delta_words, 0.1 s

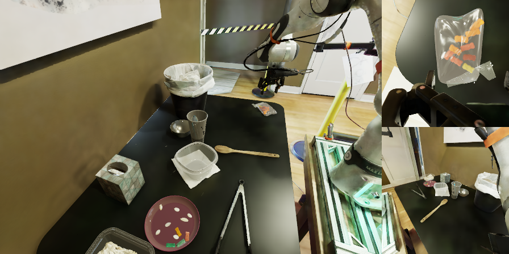R 458 536 1023, 0 100 -1, -99 0 -16, 88. Camera 650, -2 60 80, 100 4 0

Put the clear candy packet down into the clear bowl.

R right 2 down 41 near 1 ccw 1 open 1
